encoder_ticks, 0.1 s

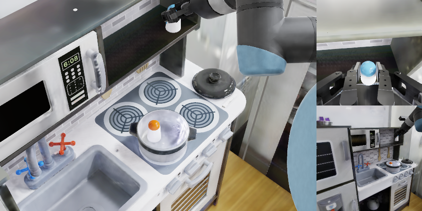R joints -228 -77 105 -160 -60 -28, 628 -322 286, 76 -11 -64, -15 -99 -1, 29. Camera 197 260 782, 43 -52 -74, -77 -63 0
-550,1166,3243,230,1360,1726,29

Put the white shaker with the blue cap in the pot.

-562,1139,3258,246,1368,1715,0
